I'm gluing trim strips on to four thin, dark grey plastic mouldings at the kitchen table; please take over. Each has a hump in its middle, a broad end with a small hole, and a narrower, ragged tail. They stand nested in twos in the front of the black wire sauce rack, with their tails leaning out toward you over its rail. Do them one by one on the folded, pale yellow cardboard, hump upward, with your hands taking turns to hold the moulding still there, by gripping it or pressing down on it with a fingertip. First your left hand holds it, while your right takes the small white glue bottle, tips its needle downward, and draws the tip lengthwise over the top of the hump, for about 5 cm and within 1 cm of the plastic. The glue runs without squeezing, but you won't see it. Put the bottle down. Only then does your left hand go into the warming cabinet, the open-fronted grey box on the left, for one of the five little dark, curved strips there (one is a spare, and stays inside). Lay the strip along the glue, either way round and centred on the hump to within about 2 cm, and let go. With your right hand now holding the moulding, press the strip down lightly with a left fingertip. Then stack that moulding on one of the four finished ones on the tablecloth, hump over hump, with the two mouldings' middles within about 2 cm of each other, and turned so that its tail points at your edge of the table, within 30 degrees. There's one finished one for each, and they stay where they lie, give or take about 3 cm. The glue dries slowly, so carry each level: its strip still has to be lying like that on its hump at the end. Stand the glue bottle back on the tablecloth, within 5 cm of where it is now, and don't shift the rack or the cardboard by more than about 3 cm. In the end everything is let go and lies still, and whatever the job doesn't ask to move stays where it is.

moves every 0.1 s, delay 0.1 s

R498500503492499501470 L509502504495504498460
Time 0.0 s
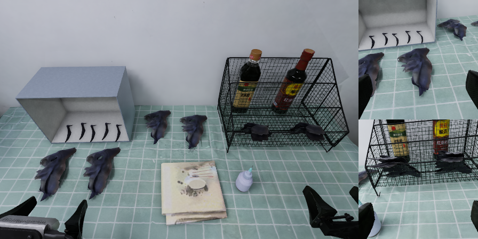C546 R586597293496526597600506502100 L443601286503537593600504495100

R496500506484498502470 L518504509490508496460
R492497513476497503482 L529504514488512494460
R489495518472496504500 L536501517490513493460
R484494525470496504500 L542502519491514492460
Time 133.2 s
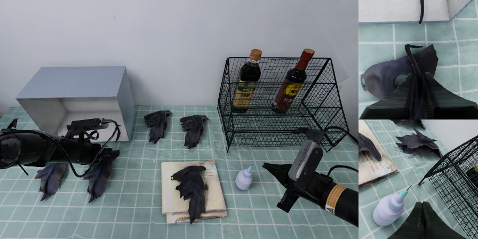C546 R561605312454549575554448567000 L448627329520587546598480495007

R503434516492527514500 L540474488508495501500
R493444518481525519500 L530476497508495500500
R483455518474522520500 L525476501509495500500
R464475519466514518500 L523476503509496499500
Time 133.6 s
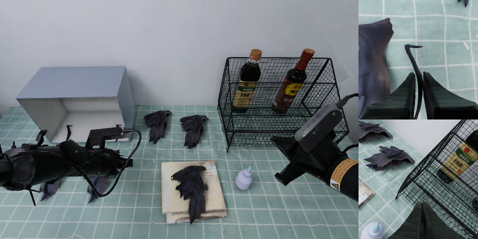C546 R560584318471550581576460552000 L462625320517588545598482498007

R449490520462508515500 L523476504509496499500
R441506520462504512500 L525475504509497498500
R439514520462503510500 L526475503509497497500
R440529516460502508500 L533475499509497496500
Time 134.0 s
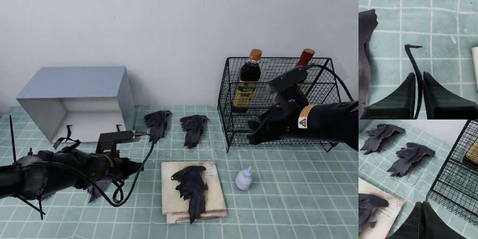C546 R545581326470575559585494552000 L469625317513588546599485501007

R441542510457502506500 L538475496508497496500
R451559499457501502500 L552474489507496496500
R461569491459501500500 L565473485507495495500
R470569487463501498500 L575474484507495494500
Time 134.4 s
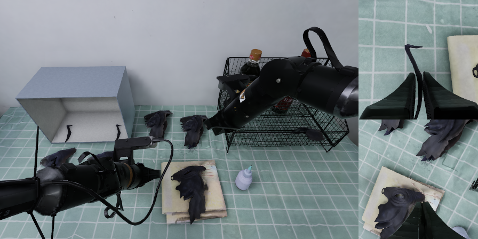C546 R528597329469593520587519546000 L481623312510587548599487503007

R474565487466501498500 L578477484506495494500
R480549490474500499500 L573481488505496494500
R484535492481500500500 L567484492504496494500
R489517495489500501500 L555486498504497494500
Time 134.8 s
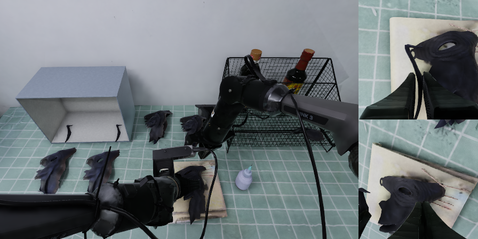C546 R521618325474596486588529536000 L504623305508586550599487506007

R493505497495500502500 L546486500504498494500
R495499499 L530484503503499494500
R496497500 L519482504503499494500
R496497500 L513480505503499494500
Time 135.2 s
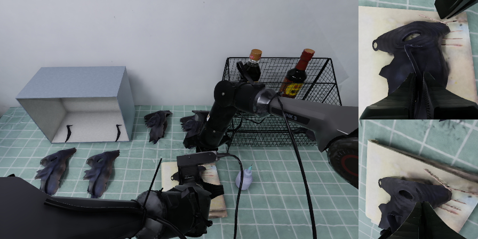C546 R520622324474595481589531534000 L515624304507585552599487507007

R496498500 L512480505502499494500
R497498500 L512480505502499493500
R498499500 L511480505502500493500
L509483504502500494500
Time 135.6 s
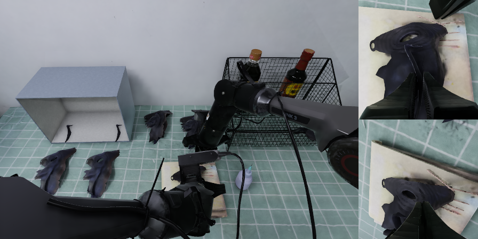C546 R519621324473594480588533534000 L516624304508585552599486508007

L507487503502500496500
L504492502
L502496501
hold
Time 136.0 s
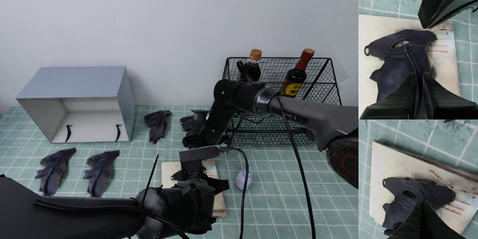C546 R519621324473594480588533534000 L518620305511584553598482508007

hold
hold
R499509498 L500506502500498500500
R497518496 L499513502500496500500
R497521496 L499516502500496500500
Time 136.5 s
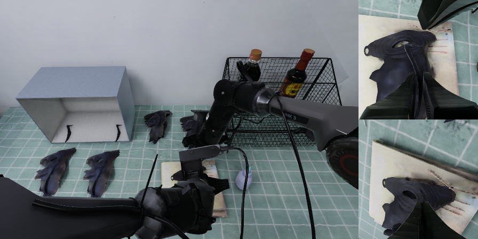C546 R518622323473594480588533534000 L518620305511584554598481509007

R497520496 L500517501
R499517498 L500513500
R499514499 L499510499
R500514499 L499508498
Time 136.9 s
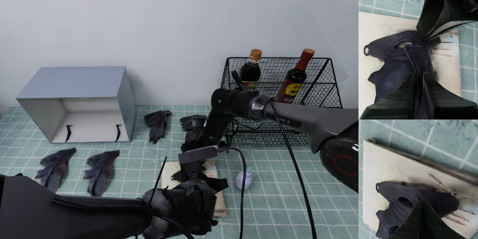C546 R518627322473594479588533534000 L518623306509583555597481513007

R500513499 L499508498
R500510499 L498508498
R501507499 L498508498
R501505498 L498507498
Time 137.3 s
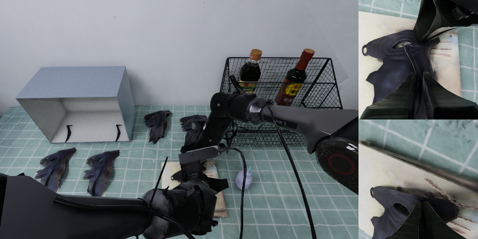C546 R518630323473594480588533535000 L518623306510583555597481512007

R501505498 L498505498
R501504498 L499503499
R501504498
R501504498
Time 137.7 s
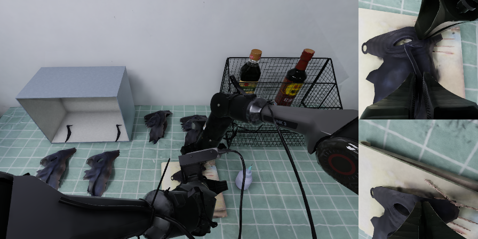C546 R518630323472594480588533535000 L518625306509584554598482512007

R501504498
R501504498
R500504498
R501503499
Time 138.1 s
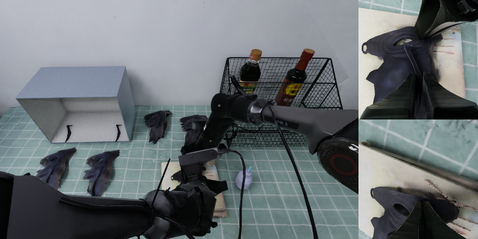C546 R518630323472594481588533534000 L518625306509584554598482512007

R501503498
R500503499
R500503499
R500503499
R500503499
R500502499
R500502499
R500502499
R500502499
R500502499
R500502499
R500502499
R500502499
R500502499 L500500500500500500516
R500502499 L500500500500500500516
R500502499 L500500500500500500509
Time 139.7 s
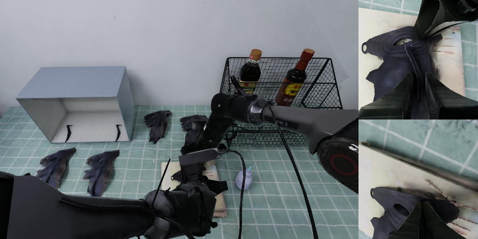C546 R518630323472594481588533534000 L518624306510584554598481511016

R500502499
R500502499
R500502499
R500502499 L498490498
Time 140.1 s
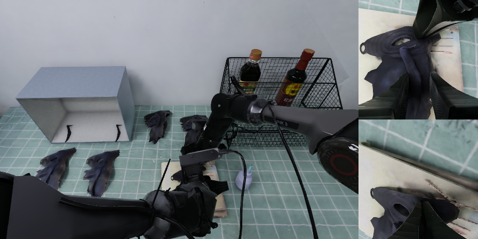C546 R518630323472594481588533534000 L518624306510584554598481511021

R500502499 L498480496
R500502499 L499481496
R500502499 L501485498
R500502499 L504489501
R500502499 L504490502
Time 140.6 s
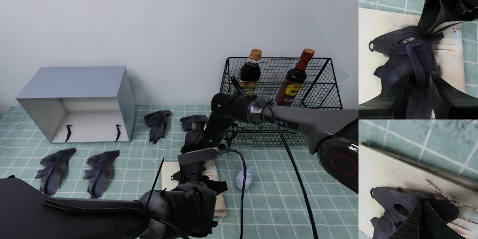C546 R518630323472594481588533534000 L517622304508584553598484512021

R500502499 L505490502
R500502499 L505490502
R500502499 L504492501
R500502499 L502495500
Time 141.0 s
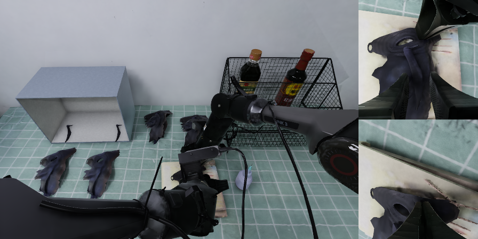C546 R518630323472594481588533534000 L517621305509584554598482512021

R500502499 L501498500
R500502499
R500502499
R500502499
R500502499
R500502499499500499490 L498504503500500500478
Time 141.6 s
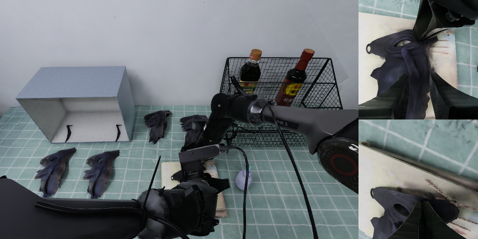C546 R518630323472594481588533534000 L518620305509584554598482512021

R500502499 L497508506500500500478
R500502499 L497512506500500500492
R500502499 L497516505
R500502499 L497519503
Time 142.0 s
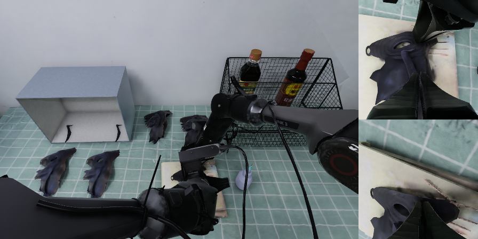C546 R518630323472594481588533534000 L518620306510583555598481511000

R500502499 L496520502
R500502499 L496516501
R500502499 L496512501
R500502499 L496509501
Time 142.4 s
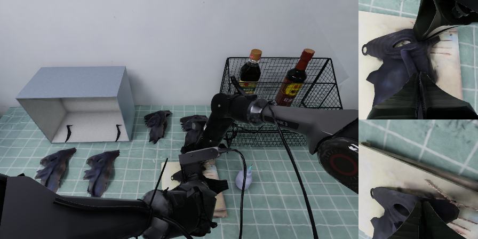C546 R518630323472594481588533534000 L518623306510583555598481511000

R500502499 L496509501
R500502499 L496509501
R500502499 L496508501
R500502499 L496497501
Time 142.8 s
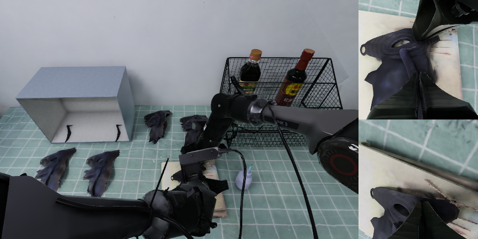C546 R518630323472594481588533534000 L518624306511583555597480511000

R500502499 L495486500
R501491502 L495480500
R501480505 L497474500
R503471508 L500478501
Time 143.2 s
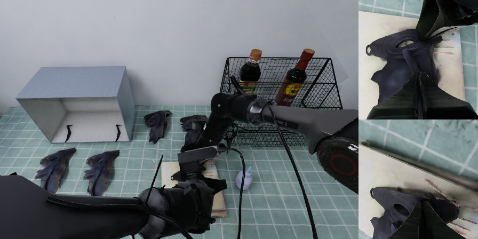C546 R518630323472594480588533534000 L517622306509584553598482511000

R505463509 L502484501
R504466509 L502490501
R502472509504501502500 L502491501
R502477509504501502500 L502491502
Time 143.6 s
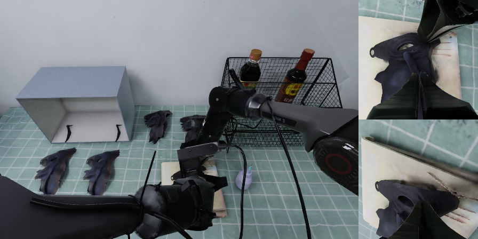C546 R518626322475594476588532534000 L517619306509584553598483511000

R502478510505501502500 L502491502
R502478510505502502500 L502493501
R502478510505502502500 L501496501
R501481508504501502500
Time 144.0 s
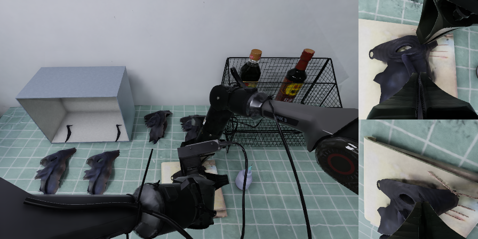C546 R518624323474594477588533534000 L517617306509584554598482511000

R501489505
R501495502
hold
hold
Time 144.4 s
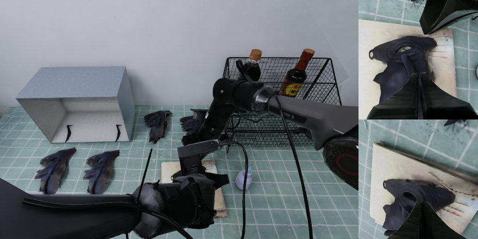C546 R518621325473594480588533534000 L517617306509584554598482511000

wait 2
R510488500502503501540 L500500500500500500540
R520476500503505501540 L500500500500500500540
R534459504510508501540 L501502488496500504540
R543449508515510500540 L502505476491500508538
